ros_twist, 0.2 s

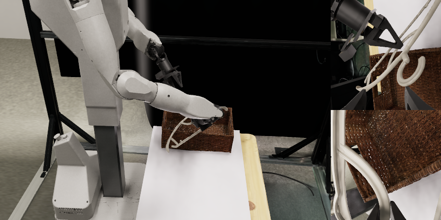R 464 -86 208, -39 62 -68, 53 -45 -72, 10. L 377 -15 367, 53 -46 -71, -75 14 -65, 38. Base. Camera 392 -1547 1277, -4 82 -56, 100 5 0

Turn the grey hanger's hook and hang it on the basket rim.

right_twist: {linear: {x: -0.001, y: 0.016, z: -0.005}, angular: {x: 0.00, y: 0.02, z: -0.02}}
right_gripper: {position: 0.000}
left_twist: {linear: {x: 0.007, y: -0.003, z: 0.006}, angular: {x: 0.02, y: -0.03, z: -0.02}}
left_gripper: {position: 0.038}
cmd_vel: {linear: {x: 0.000, y: 0.000}, angular: {z: 0.00}}
